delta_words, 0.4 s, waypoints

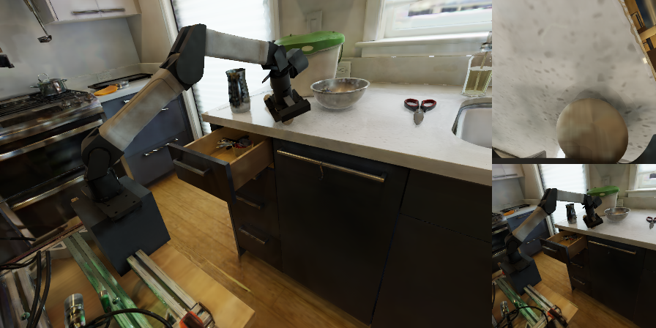R 96 292 853, 16 89 42, -95 25 -17, 63. Camera 314, -7 50 86, 99 13 0

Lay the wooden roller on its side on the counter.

R left 4 up 41 near 2 tipaway 2 ccw 1 tipright 3 open 11
